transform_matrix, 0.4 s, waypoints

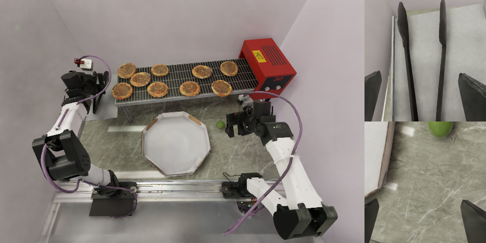R 240 -256 198, 61 25 -75, 30 -95 -7, 85. L 464 427 249, 94 12 -31, 7 -98 -18, 80. Camera -121 -3 856, 51 -1 -86, -1 -100 1
right matrix: 0.728 0.304 0.615 0.240 0.183 -0.950 0.253 -0.256 0.661 -0.072 -0.747 0.198; gripper: 0.085
left matrix: 0.326 0.071 0.943 0.464 -0.144 -0.982 0.123 0.427 0.934 -0.176 -0.310 0.249; gripper: 0.080

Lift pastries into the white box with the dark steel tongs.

right matrix: 0.727 0.304 0.615 0.240 0.183 -0.950 0.253 -0.256 0.661 -0.072 -0.747 0.198
left matrix: 0.325 0.061 0.944 0.468 -0.151 -0.982 0.115 0.429 0.934 -0.179 -0.310 0.233; gripper: 0.074
